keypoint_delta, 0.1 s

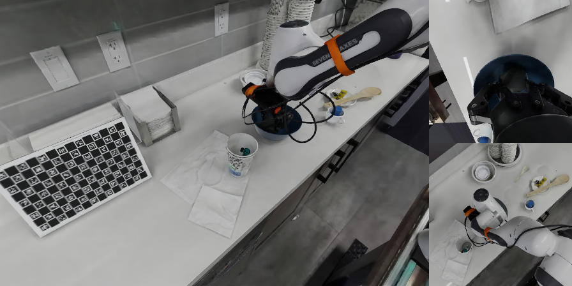R 205 537 570, 2 100 -1, -56 2 83, 55. Camera 567, 0 74 67, 100 0 0

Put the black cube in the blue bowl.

R504502499473502535517499470
